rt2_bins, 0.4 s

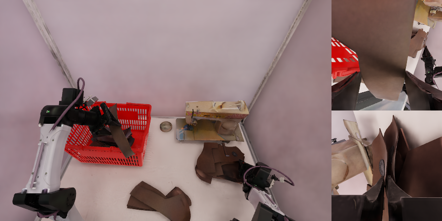R 317 -447 80, 76 -36 -55, -49 24 -84, 2. L 372 200 344, 52 -46 -72, 20 -75 63, 61. Camera -68 -22 878, 71 -2 -71, -3 -100 0

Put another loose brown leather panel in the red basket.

0 123 131 142 128 128 128 255 171 178 96 126 166 203 117
